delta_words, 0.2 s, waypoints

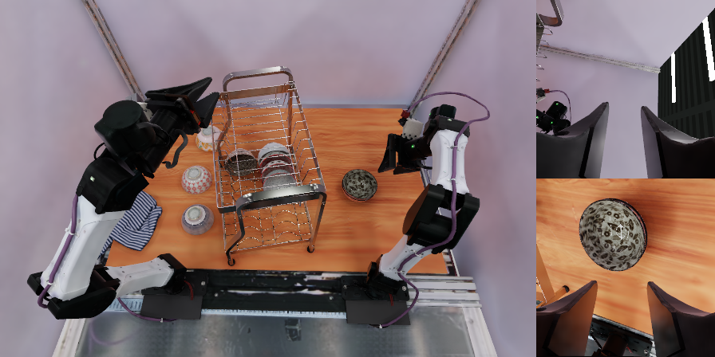R 363 786 495, -34 88 34, 94 33 7, 49. L -126 411 448, 35 1 94, -22 -97 9, 34. Camera 961, -2 86 51, 100 2 0

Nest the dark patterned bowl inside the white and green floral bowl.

R left 1 down 4 tipnear 1 open 1 L away 1 tipnear 1 open 1
